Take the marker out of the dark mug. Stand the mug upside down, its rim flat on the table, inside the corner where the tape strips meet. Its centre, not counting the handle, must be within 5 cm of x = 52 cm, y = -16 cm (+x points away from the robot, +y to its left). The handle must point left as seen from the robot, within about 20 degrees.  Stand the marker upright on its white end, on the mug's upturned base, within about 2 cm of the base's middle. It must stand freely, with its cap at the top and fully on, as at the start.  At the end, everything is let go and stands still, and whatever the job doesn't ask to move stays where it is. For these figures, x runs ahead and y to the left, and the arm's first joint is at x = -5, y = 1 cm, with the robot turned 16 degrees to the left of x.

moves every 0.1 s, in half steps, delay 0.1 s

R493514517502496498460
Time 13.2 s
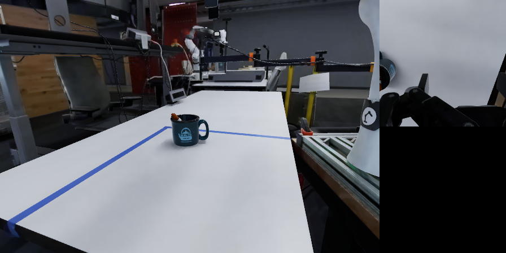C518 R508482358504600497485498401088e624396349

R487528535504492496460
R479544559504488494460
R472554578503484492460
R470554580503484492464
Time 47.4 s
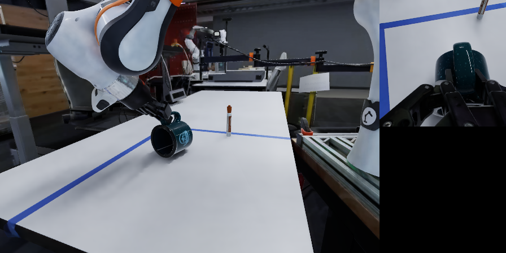C518 R477543402542570558581499441032e540419350

R531496488451502536500
R531496488451500538500
R529494486451500538500
R529492486451500538500
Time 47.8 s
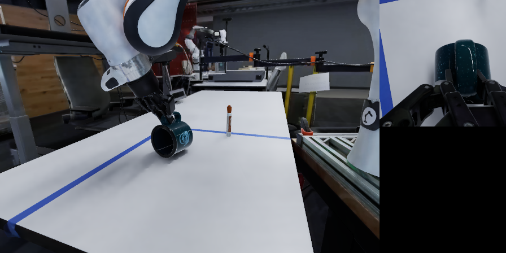C518 R477544402529587539581499441032e548411356

R527492486451502536500
R525490486453502536500
R523490488455502537500
R523490490455502539500
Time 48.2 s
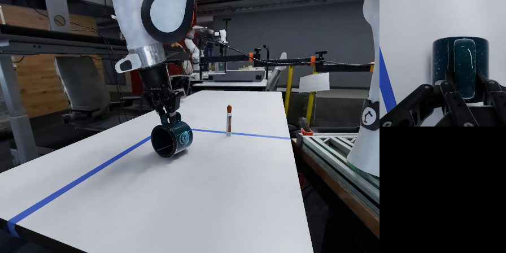C518 R478544401515598516581497441032e556406362

R523490492457502539500
R523490494457502539500
R520488498459502537500
R520488500461502537500
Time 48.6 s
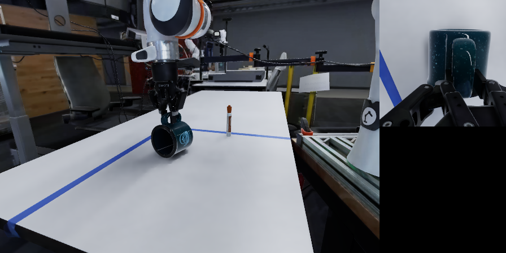C518 R478545400498600491581496442032e561404367

R520488502463504535500
R520490504463504535500
R522490504467504532500
R522492504468502528500
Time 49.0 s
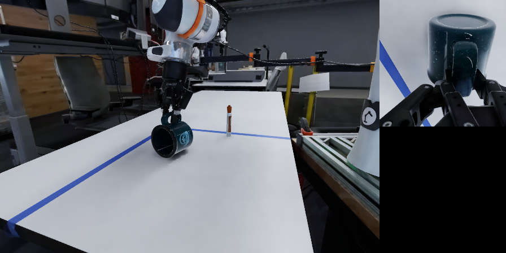C518 R478544400481594471581499442032e564404371

R520496502472502522500
R516498501477502518500
R512502503485504513500
R508502505491504507500
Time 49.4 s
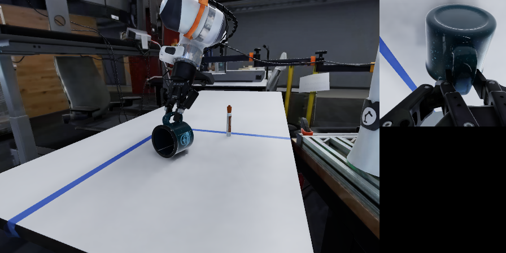C518 R480543400472587459582499442032e566404375

R506502504498504504500
R506502504
R506500504
R508502507
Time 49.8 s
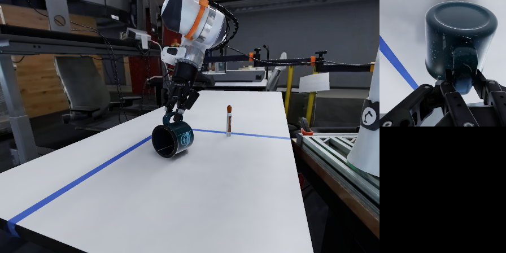C518 R480543400471586458582500442032e566404376

R510502507
R510502507
R510504505
R510504503
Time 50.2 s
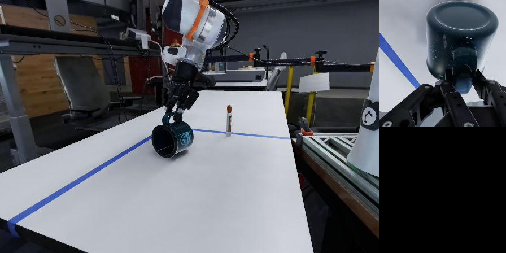C518 R480543401469585458581500441032e566404376

R508502501
R506502500
hold
hold
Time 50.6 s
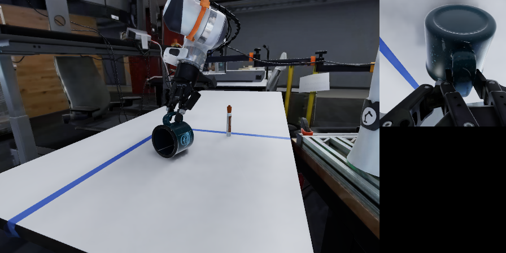C518 R481543401470585458581499441032e566404376

hold
hold
R498496498
R500496498
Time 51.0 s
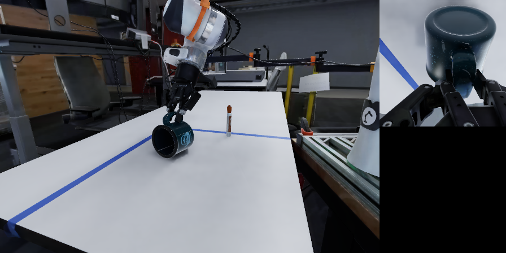C518 R481544401470586458581500441032e566404376

R500496498
R500496500
hold
hold
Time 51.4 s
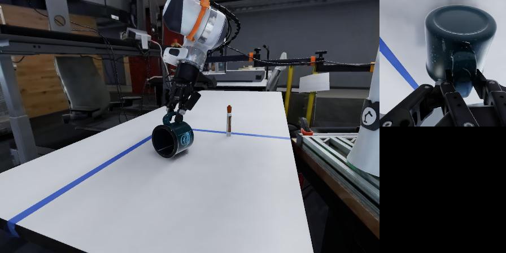C518 R481543401470586458581500441032e566404375

hold
hold
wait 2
R500500498498500500467
R500500498498500500467
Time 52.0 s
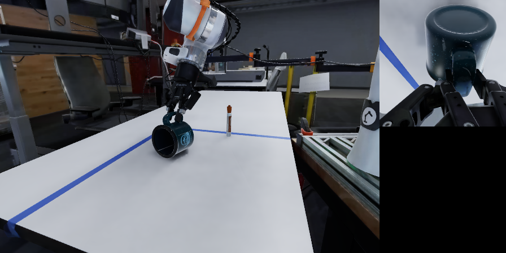C518 R481543401469586459581500441029e566404375

R500500498498500500471
R500500498498500500475
R500500498498500500474
R500500498498500500474
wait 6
R500480498502500498490
R498460498504498496490
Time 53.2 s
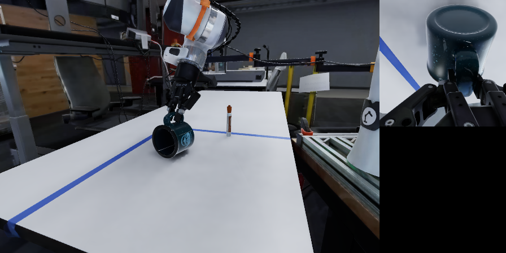C518 R481543400470585458581500441026e566404375

R494452494515498489490
R491446491527496482490
R485450493538494475490
R482456499546494474490
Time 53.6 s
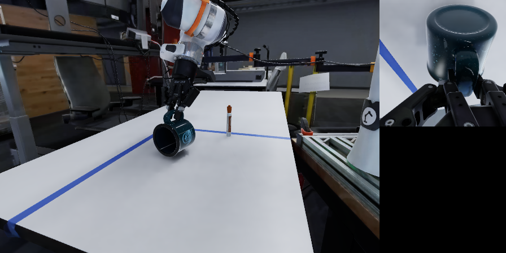C518 R481540398478590463583497444026e567403372

R481466513550494474490
R480474525552494476490
R477480536554494478490
R472484546554494480490
